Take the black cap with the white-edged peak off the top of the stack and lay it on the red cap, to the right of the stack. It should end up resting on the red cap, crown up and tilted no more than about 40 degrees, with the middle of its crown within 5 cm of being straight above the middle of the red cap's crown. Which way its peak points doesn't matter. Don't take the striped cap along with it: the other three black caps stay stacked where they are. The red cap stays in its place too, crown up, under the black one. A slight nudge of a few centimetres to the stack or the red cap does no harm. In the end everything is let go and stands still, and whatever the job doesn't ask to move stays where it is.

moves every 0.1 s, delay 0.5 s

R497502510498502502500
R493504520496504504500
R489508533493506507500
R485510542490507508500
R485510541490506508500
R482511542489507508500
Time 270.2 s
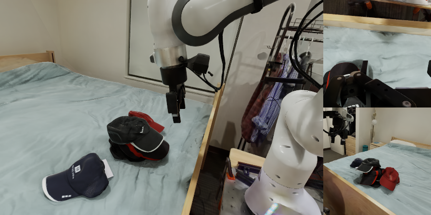C524 R520563375527596502474509404088e612462341

R479511542489507509500
R477512543489507509500
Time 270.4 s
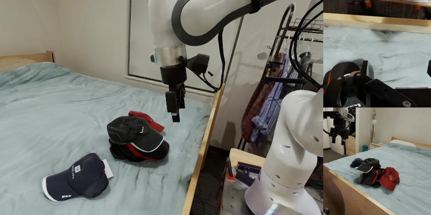C524 R519564379524597499471507405088e611461342

R482509532492505507500
R481510533492505507500
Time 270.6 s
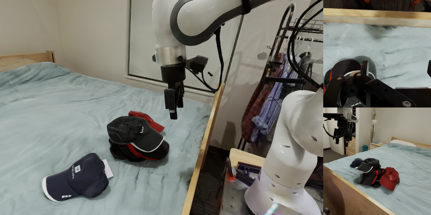C524 R518566386520598494467501406088e609461344

R480510535491506508500
R478511541490507509500
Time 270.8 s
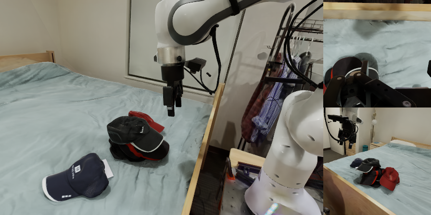C524 R516567391516598488463495407088e606461346

R483509534493505507500
R482511536492505507500
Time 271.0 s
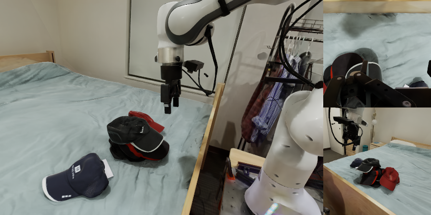C524 R514569397511598483460489409088e603460349

R479513537492505508500
R476515542490507510500
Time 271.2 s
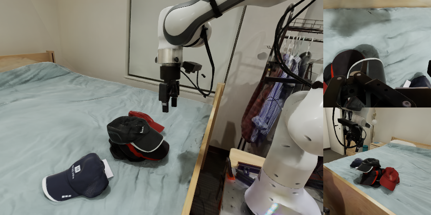C524 R512571401508598479458484411088e600460352

R476518547490508510500
R476520549490508510500
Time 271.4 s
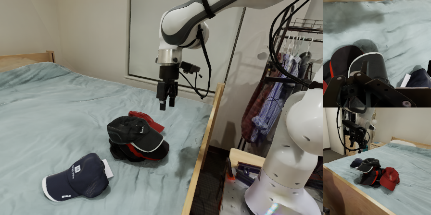C524 R510572406503597475455479413088e596461355

R475521550490508510500
R474521547490507510500
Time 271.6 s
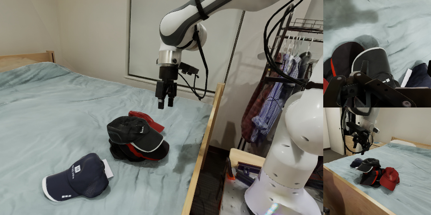C524 R508574410499596471454474415088e593461358

R476520543490506509500
R479517536491505508500
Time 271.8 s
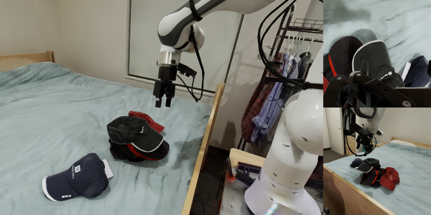C524 R506576416493594466451467419088e588462362

R482513530491504507500
R487507521493502505500
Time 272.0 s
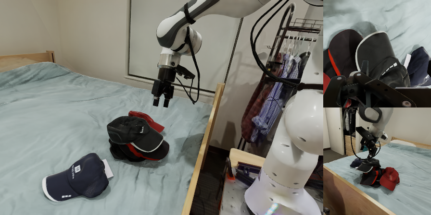C524 R503579422486592462449461423088e583464366

R489504517494501504500
R490502514495501504500
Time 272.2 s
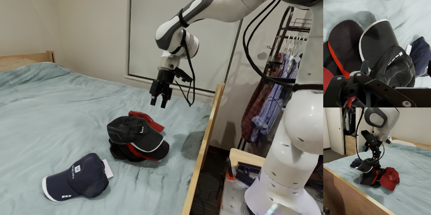C524 R500582429480589459448455427088e578466371

R491501512495501504500
R492502511496501504500
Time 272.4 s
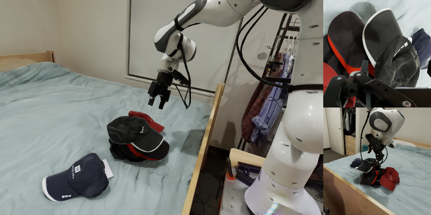C524 R498585434476587457447451431088e574469375

R493502511496501504500
R494502510496501504500
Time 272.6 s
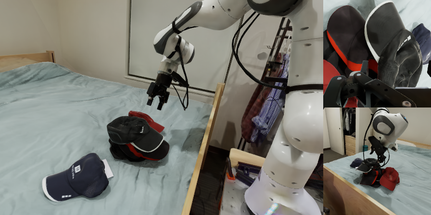C524 R496587436474585455447448433088e572471378

R494502510496501504500
R495501509496500503500
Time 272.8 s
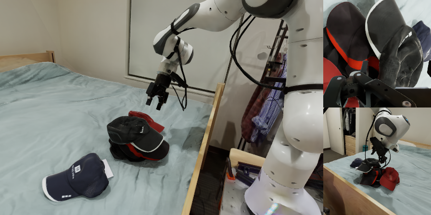C524 R495587438472584454447447434088e571472380

R496500506497500503500
R496499504497499502500
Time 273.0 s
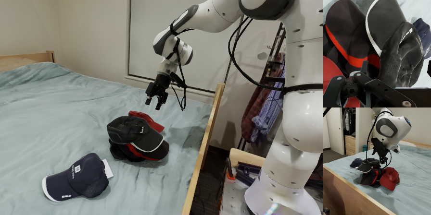C524 R494588439471584454447445435088e570473381

R497498502497499502500
R497497501498499502500
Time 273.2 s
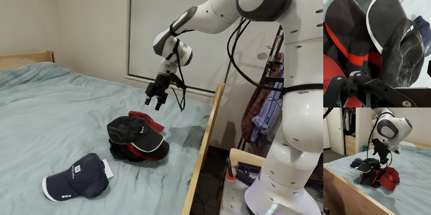C524 R494588440469583453447444436088e569474382

R498497501
R498497501
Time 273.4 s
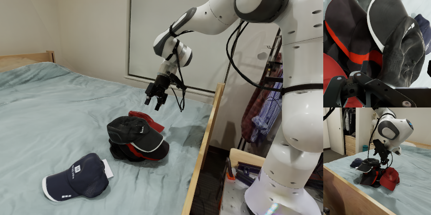C524 R493589442468582453447443437088e569475383

R499497501
hold
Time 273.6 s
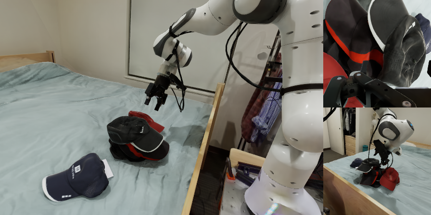C524 R493589442468582452447443437088e568475384

hold
hold
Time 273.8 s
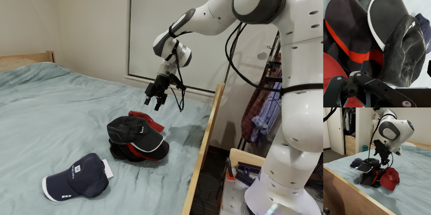C524 R493589442468582452447443437088e568475384

hold
hold
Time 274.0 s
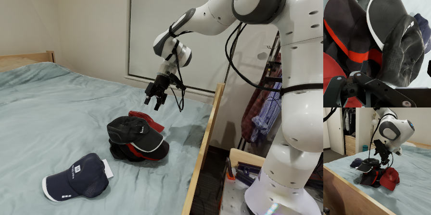C524 R493588442468581451448442438088e568475384

hold
R491508498500500500492
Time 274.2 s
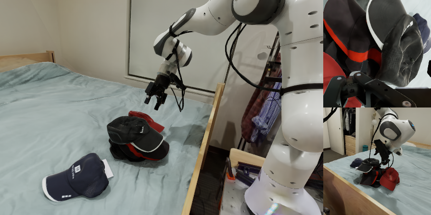C524 R493588442467581451448441438088e568476384

R484515498499501500492
R475526497499501500494
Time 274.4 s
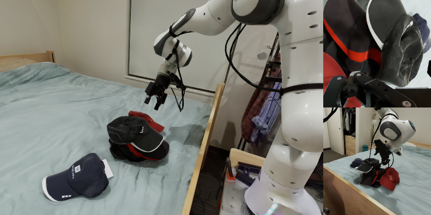C524 R493588442467581451449441438088e568476385

R471535497
R472536499
R475535499
R479530500502502499500
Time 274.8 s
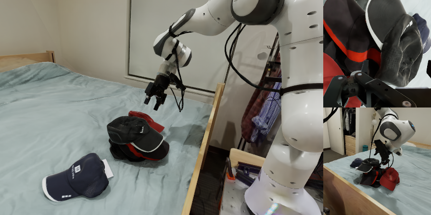C524 R491589441467580450449440438080e567476385

R483524500503502500500
R486520501503502500500
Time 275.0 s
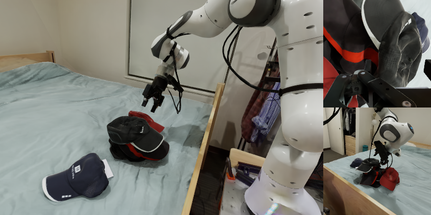C524 R488592440467579448449439439080e565478387

R489516501503502500500
R492511502503501500500
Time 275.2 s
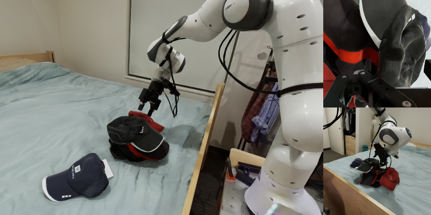C524 R484598439467579448449438440080e562481388

R493510502503501499500
R494510501503501499500
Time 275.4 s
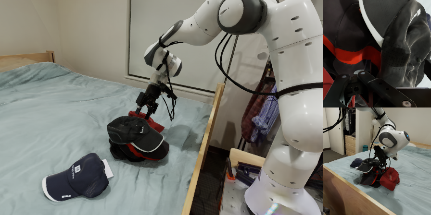C524 R481602438467578448449438440080e560483389

R494511500503501499500
R494512500504501499500
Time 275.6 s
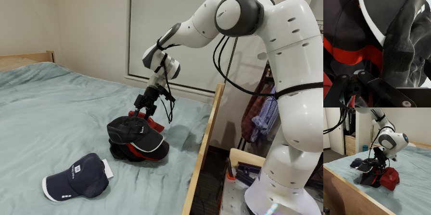C524 R480604437466578448449438441080e559484390

R494513499504501499500
R495511500504501500500
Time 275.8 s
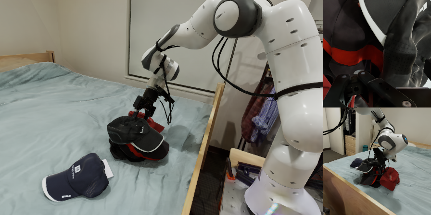C524 R479605437466578447449438441080e558485390

R496508501503501500500
R498506502503501500500
